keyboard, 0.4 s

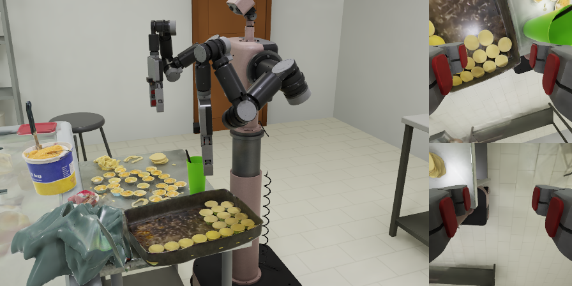R -303 638 2287, 0 100 -2, -36 2 93, 105. L -26 638 1520, 3 99 13, -4 -13 99, 106. Base. Camera 845, 0 34 94, 100 0 0

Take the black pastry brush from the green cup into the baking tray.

L> a8 f2 w22 i9 e13 j2
